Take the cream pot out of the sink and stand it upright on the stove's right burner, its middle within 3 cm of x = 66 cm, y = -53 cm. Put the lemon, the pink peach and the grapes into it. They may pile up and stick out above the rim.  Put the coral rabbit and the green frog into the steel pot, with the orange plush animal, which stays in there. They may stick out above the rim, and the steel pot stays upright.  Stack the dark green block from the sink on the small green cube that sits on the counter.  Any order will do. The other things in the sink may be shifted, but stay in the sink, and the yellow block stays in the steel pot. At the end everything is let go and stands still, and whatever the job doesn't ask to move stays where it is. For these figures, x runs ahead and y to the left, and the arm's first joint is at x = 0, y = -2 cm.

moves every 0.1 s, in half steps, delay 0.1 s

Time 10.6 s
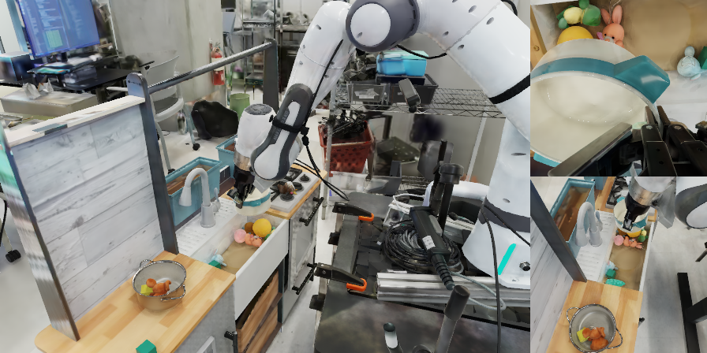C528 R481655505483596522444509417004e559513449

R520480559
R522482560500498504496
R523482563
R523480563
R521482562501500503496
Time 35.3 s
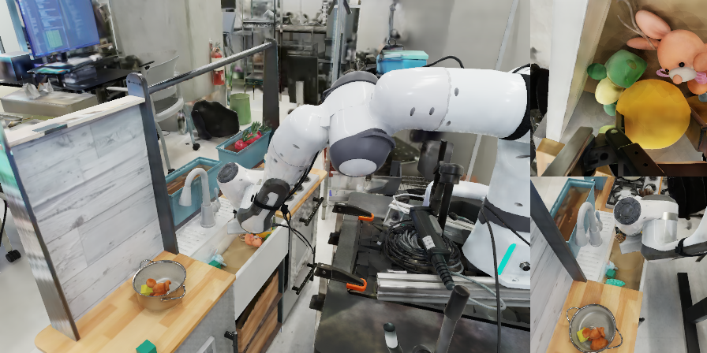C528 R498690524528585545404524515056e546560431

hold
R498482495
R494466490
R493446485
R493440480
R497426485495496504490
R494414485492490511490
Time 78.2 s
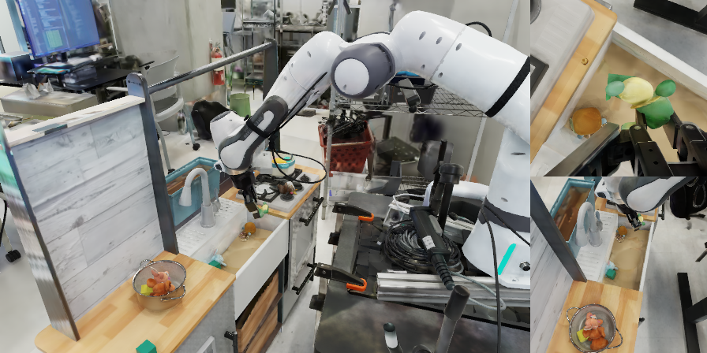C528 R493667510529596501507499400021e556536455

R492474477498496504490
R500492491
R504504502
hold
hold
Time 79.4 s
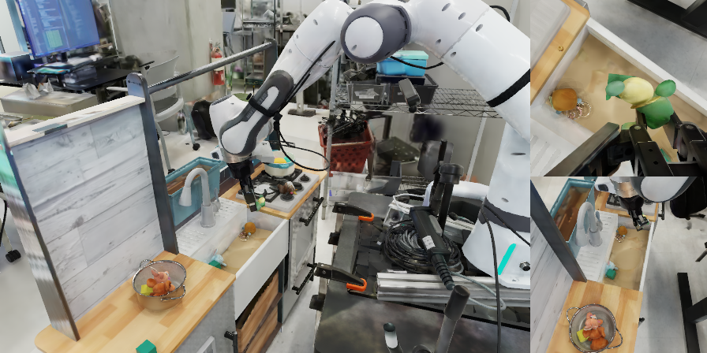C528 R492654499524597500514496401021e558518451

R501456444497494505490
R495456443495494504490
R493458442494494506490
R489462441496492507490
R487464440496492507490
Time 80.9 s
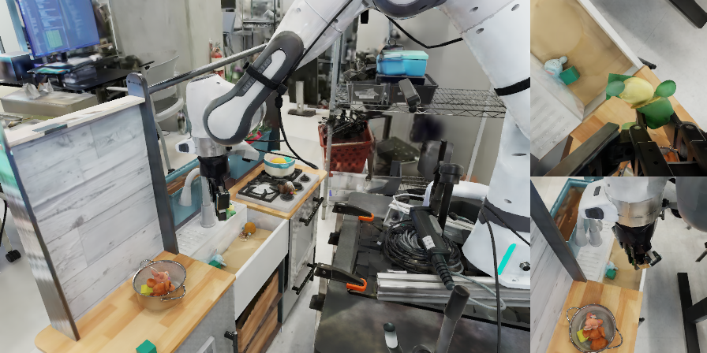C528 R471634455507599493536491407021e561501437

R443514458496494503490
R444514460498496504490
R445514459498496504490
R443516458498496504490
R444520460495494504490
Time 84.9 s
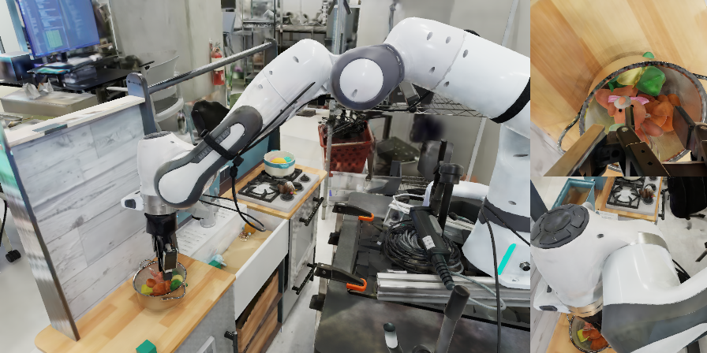C528 R439660431497599486549489414040e546539431

hold
hold
hold
hold
hold
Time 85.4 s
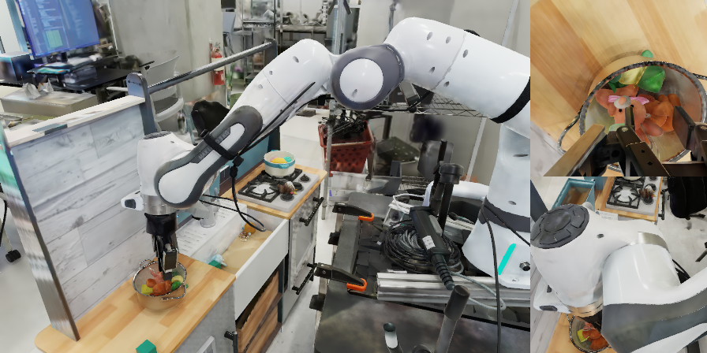C528 R439660431497599486549489414040e546539431

hold
hold
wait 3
R501474503
R502448505
R504430509500510500500
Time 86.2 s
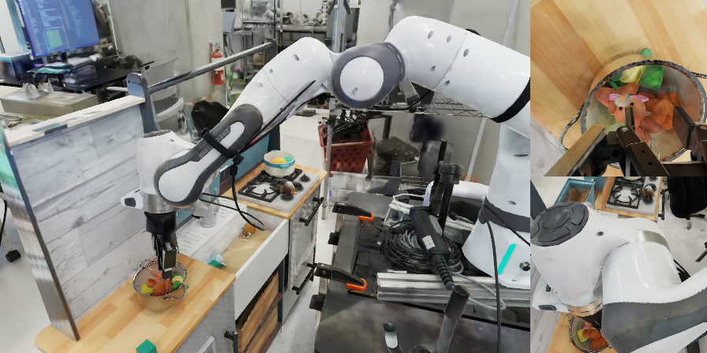C528 R439657431497599486549490414040e546536431

R510436510501522498500
R518460517500532500507
R526472523502536501507
R538490535504536502505
R544500540504536502500
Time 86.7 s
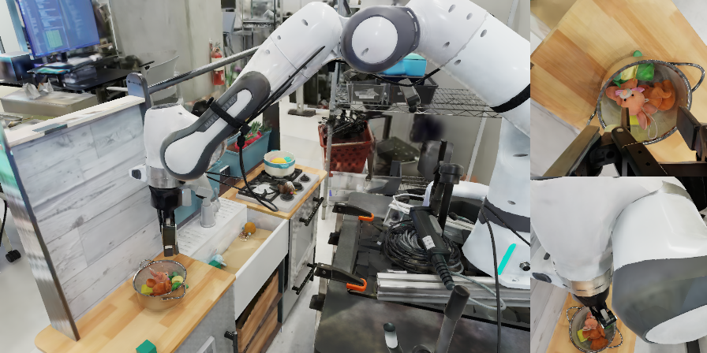C528 R443644436494599488527490404047e549522432

R546514541502536501500
R547522544502536501500
R541526545502536501500
R536528547504536502500
R529530550504536502500
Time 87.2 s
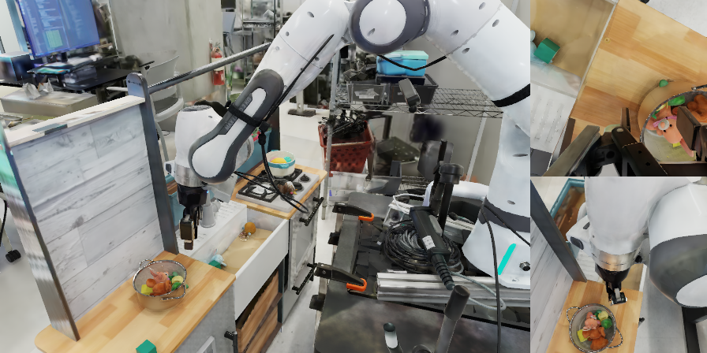C528 R454649448490599493493492401047e553514434

R526534553504534502500
R521536553502532501500
R518540555502532501500
R513540555502530501500
R510540556504528502500
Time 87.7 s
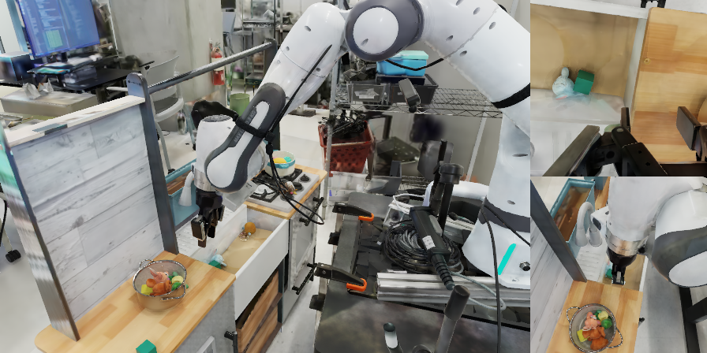C528 R461658461488599498463494407047e552517435

R507544554504530502500
R506546551502530501500
R500530530502518501500
R496526523502516501500
R497526521502522501500
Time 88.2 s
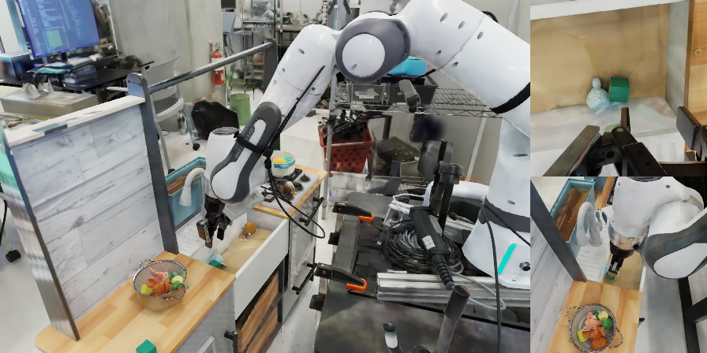C528 R464667472487599503444495417047e550525437

R501536528503522499500
R497524519502512501500
R496516511
R497514510500502500500
R499520511
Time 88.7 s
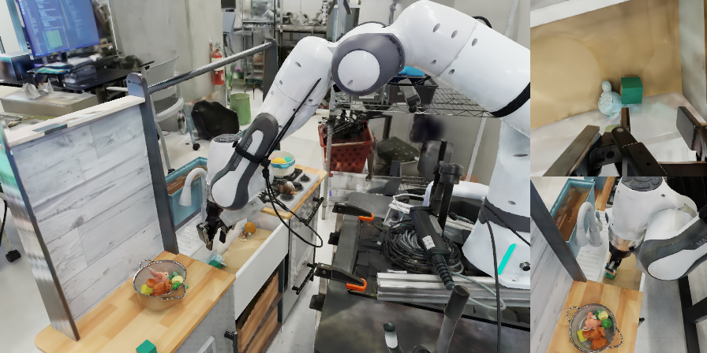C528 R464673477487599505433495425047e549530437

R495518509500502500500
R495512509
R497514510500502500500
R498516508
R497512505
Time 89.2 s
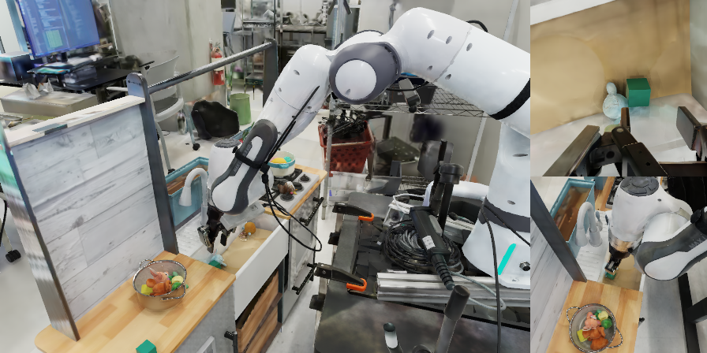C528 R464677479487599505432495426047e548534438

R496506503
R496500503
hold
hold
hold
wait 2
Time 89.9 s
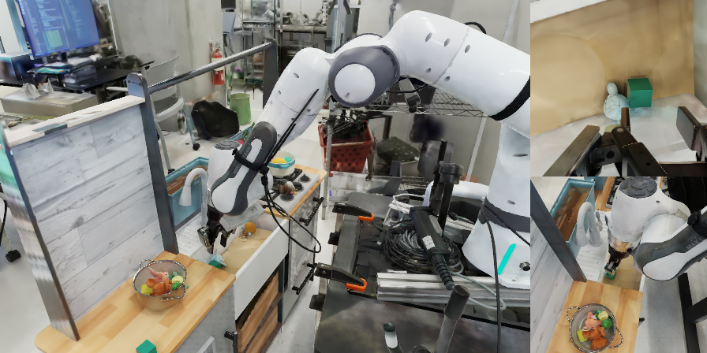C528 R464678479487599505432495427047e548536439

hold
hold
R496526503
R493552505
R489572508
R486568508501502503500
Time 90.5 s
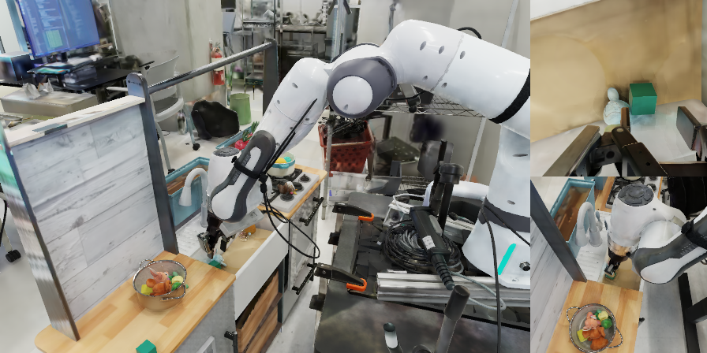C528 R463685479488599505432496426047e548542439

R487550507
R491542504
R494534503
R494530503
R495516504500500500460
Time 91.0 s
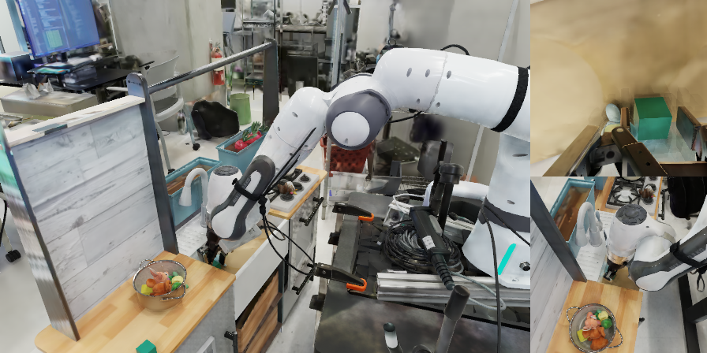C528 R461697480487599506432495427047e548557439

R496504503500500500460
R499496502500500500460
R500498500500500500467
R502498501500500500471
R502498501500502500471
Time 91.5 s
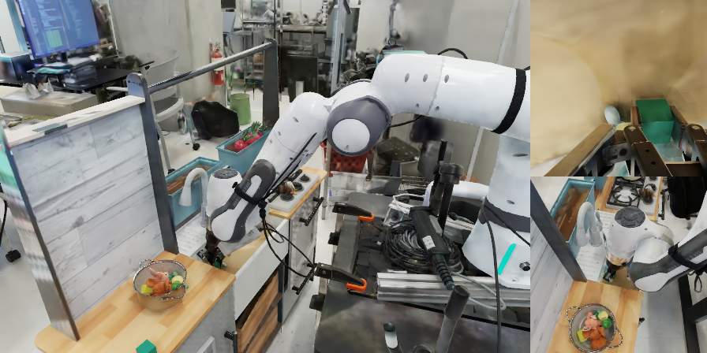C528 R461699481487599506432495427029e549559439

R500498500500500500471
hold
hold
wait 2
R501482498
R503464499
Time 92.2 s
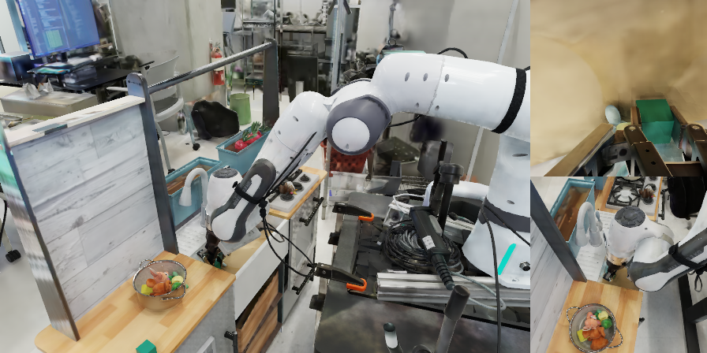C528 R461698481487599506432495427029e549558440

R505440498
R506434497
R510424482
R509418471504498502490
R510426457
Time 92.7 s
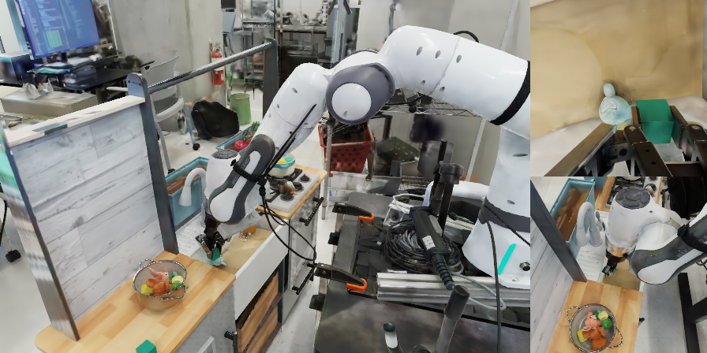C528 R461682479486599506433495426029e548542439

R511442456504498500490
R508476477
R503492495
R503504506
R500502504
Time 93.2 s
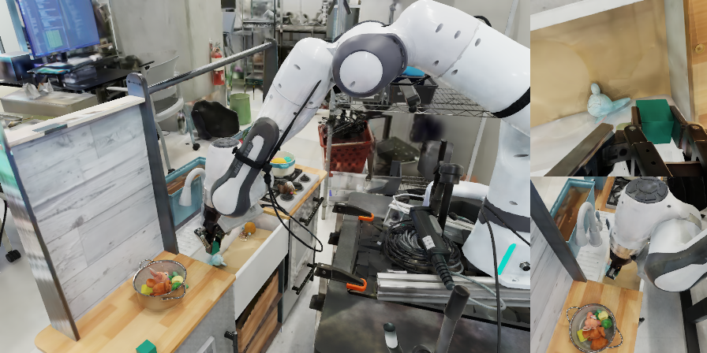C528 R463672472486599508434496425029e548529434

hold
hold
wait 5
R495482484
R490462467502500501490
R487448452
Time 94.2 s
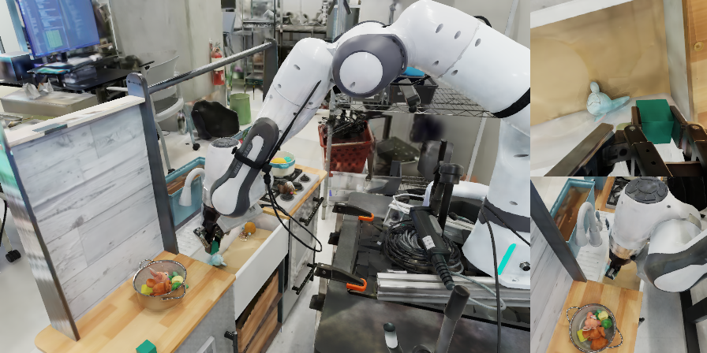C528 R461671471485599508434496425029e548529433

R493448451502498501490
R493456455
R493458455502498501490
R489460449504498500490
R490462444
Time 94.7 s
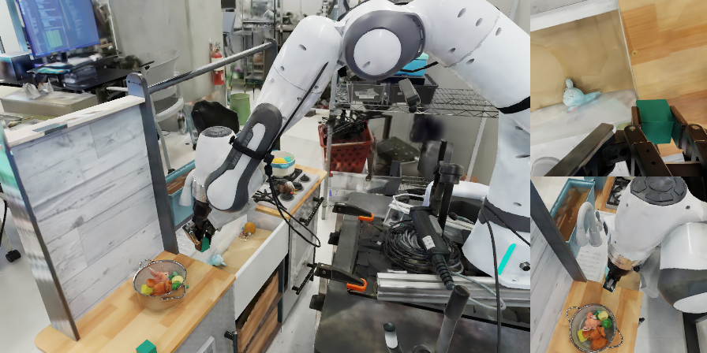C528 R457659458483598509435496424029e549519424

R490464444504498502490
R490466447
R490472447502498501490
R489474441503498499490
R490478440504498500490
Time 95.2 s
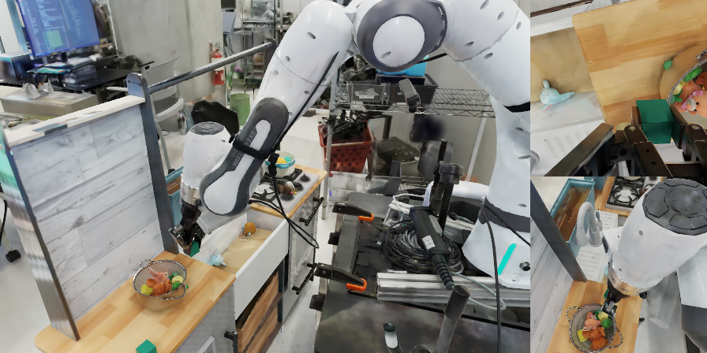C528 R453651443482598511436497423029e550513414

R489478441
R490484440502498501490
R487486440503498499490
R487490440
R486494438504498500490
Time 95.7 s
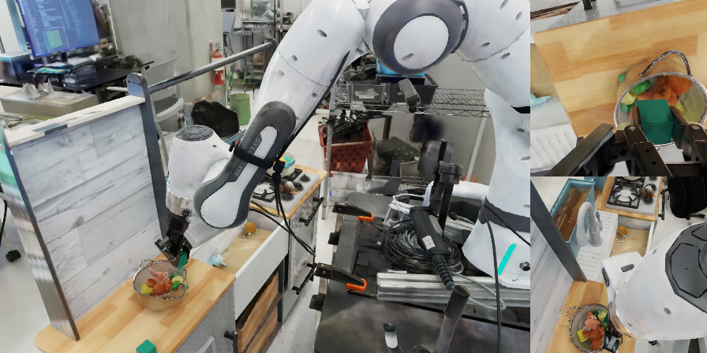C528 R449646426481597513438498422029e551512404

R485500439
R485502439
R483502439502498501490
R485502439
R485506439504500502490
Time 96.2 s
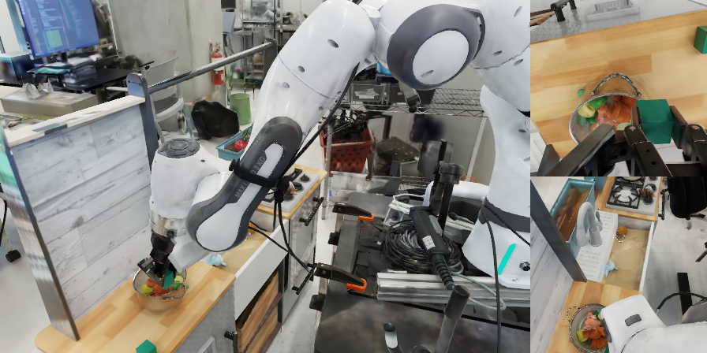C528 R445646409480597514439499421029e552514395

R484508441
R483512440504498500490
R483514443
R490510469
R493514476502498501490
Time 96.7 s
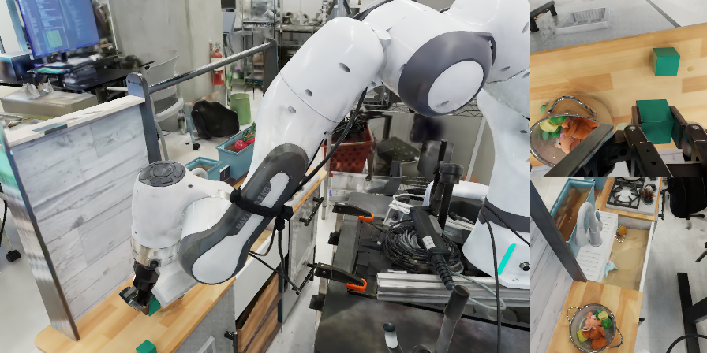C528 R441648393479596516440500420029e552520387

R493518480
R490522467504498502490
R494516478
R495512493
R496514500
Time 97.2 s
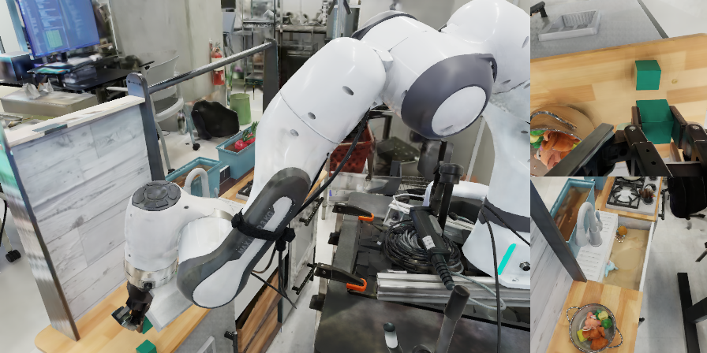C528 R440652387477596517441501419029e551526384

R496518498
R498518495
R498514495
R497514496
R497514496
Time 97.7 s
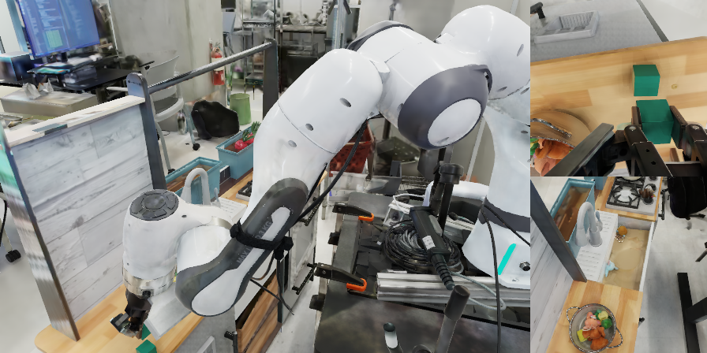C528 R439656386478596518441501419029e551529383

R497510496
R498504499
hold
hold
hold
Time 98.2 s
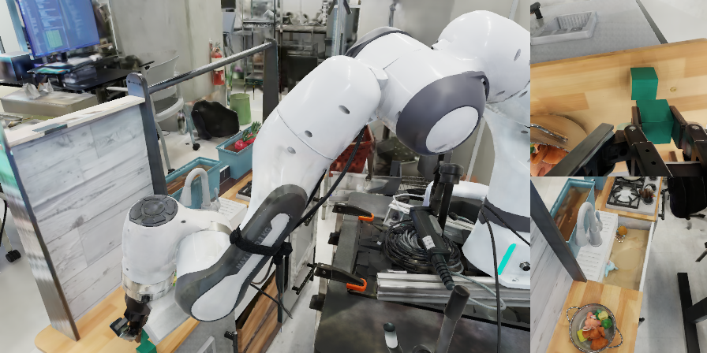C528 R439658386477596518441501419029e550531383

hold
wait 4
R500512500
R501522498
R498526499
R496516498
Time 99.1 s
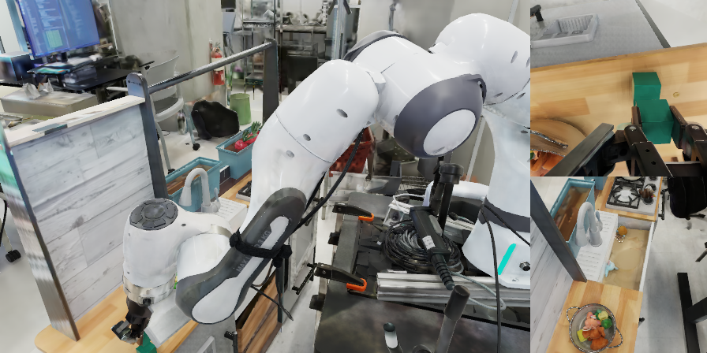C528 R439660386478596517441501419029e550532384

R497510501499498502490
R500512500
R499518502
R498514499
R496510498
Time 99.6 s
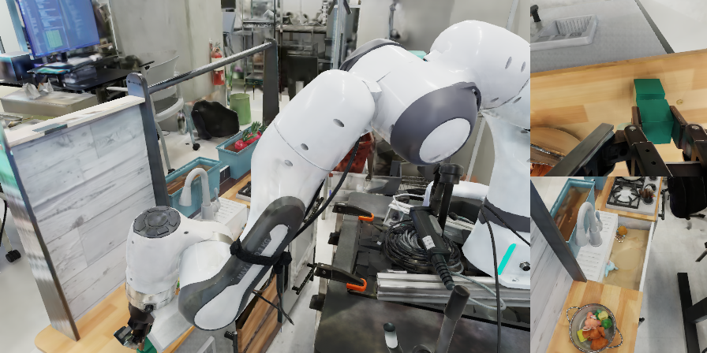C528 R439664386478596517442501419029e549535384

R498510499
R499508502500500500514
R497504501500500500514
R498500499500500500514
R500502500500500500506
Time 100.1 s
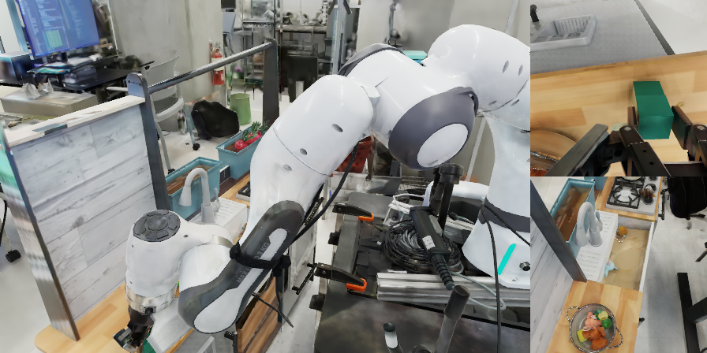C528 R439665386478596517442501419040e549537384

hold
hold
hold
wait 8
R505476496
R508450493
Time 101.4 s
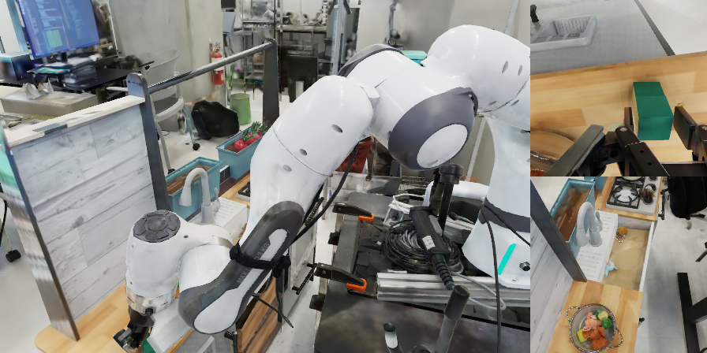C528 R439665386477596517442501418042e549535384

R519432490
R525432491
R534446487
R539450483
R546458478
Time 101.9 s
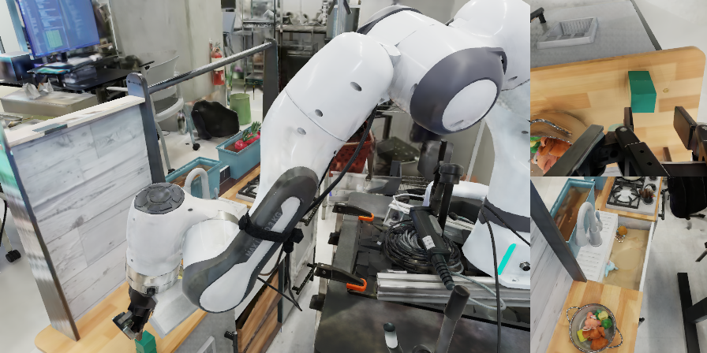C528 R443650382477596517442501418042e553522381

R551464478
R532482488
R512494500
R497502505
hold
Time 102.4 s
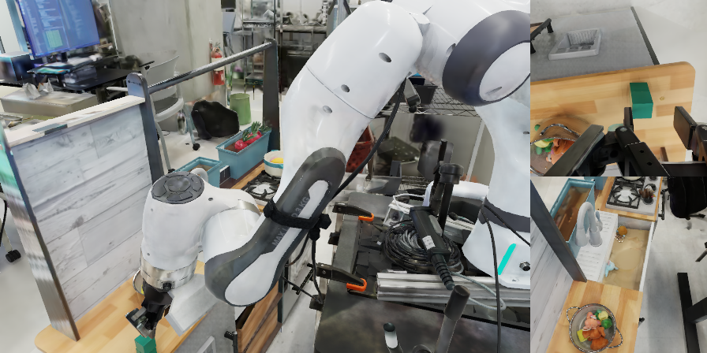C528 R451644379477596517442501419042e558513378

hold
hold
hold
hold
hold
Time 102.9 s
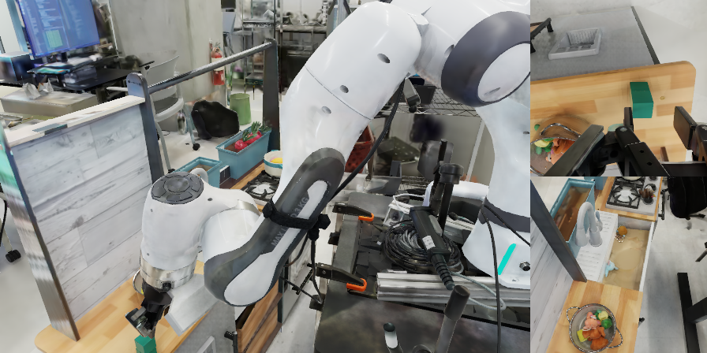C528 R450645379477596517442501418042e558514379

hold
hold
hold
hold
hold
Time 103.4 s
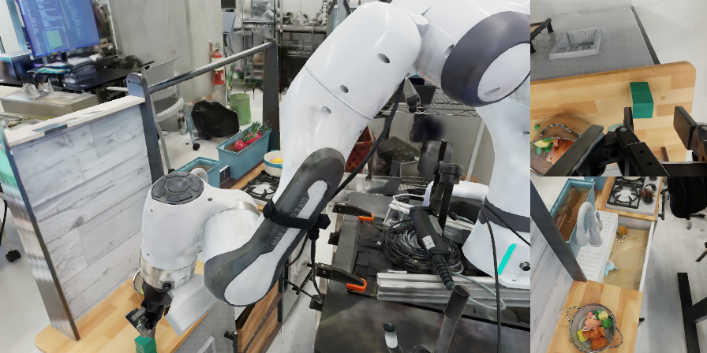C528 R451645379477596517442501418042e558514379

hold
hold
hold
hold
hold
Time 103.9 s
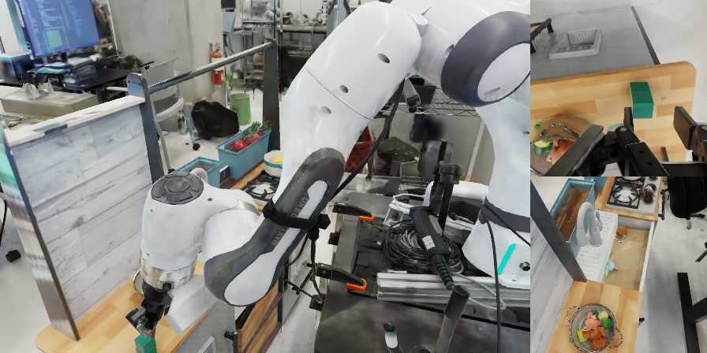C528 R451645379478596517442501418042e558514379

done
